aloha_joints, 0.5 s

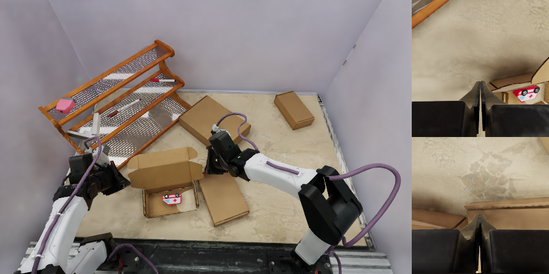R joints 42 99 63 -13 0 37, 305 1 71, 47 43 -77, 19 -90 -39, 0. L joints 13 54 30 -28 21 -16, 238 288 77, 62 -23 -75, 20 -88 43, 0. Camera -89 -3 856, 56 1 -83, 3 -100 0
[0.223, 0.948, 0.515, -0.482, 0.364, -0.274, 0.00, 0.735, 1.733, 1.094, -0.232, -0.006, 0.650, 0.00]

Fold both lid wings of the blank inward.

[0.034, 0.803, 0.528, -0.597, 0.207, -0.451, 0.00, 0.839, 1.674, 1.113, -0.306, 0.037, 0.734, 0.00]
